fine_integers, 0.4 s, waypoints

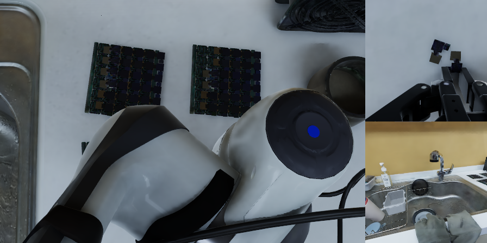R 526 -345 13, 0 0 -100, 39 92 0, 15. Camera 453 -208 699, 23 -13 -97, -3 -99 12
52594,-34511,1304,6232,30778,25,1507

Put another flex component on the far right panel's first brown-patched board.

53108,-34519,3812,7196,30620,17,165
